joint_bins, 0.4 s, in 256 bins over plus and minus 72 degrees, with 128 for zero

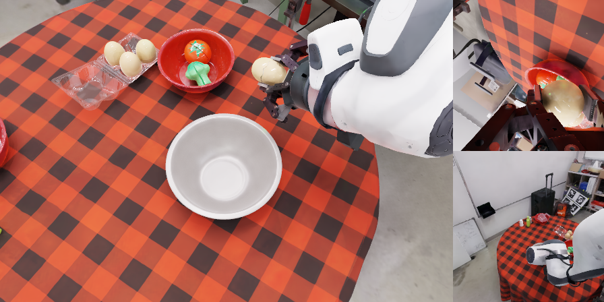R joints 56 48 -34 -116 -18 122 101, 460 33 131, -19 -76 -62, 82 22 -52, 44. Camera 786 261 599, -32 -32 -89, -73 69 1

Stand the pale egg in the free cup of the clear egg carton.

97 124 135 130 117 135 55 10
